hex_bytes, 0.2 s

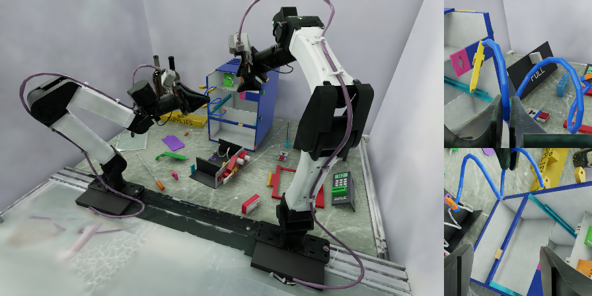R 51 252 714, -81 48 34, -5 -63 77, 45. L -58 333 772, 93 -34 15, 21 15 -97, 4. Camera 627, 0 58 82, 100 0 0

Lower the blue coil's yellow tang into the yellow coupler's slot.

7F07F77FD80A7E481B7988418878956E881A858FFF
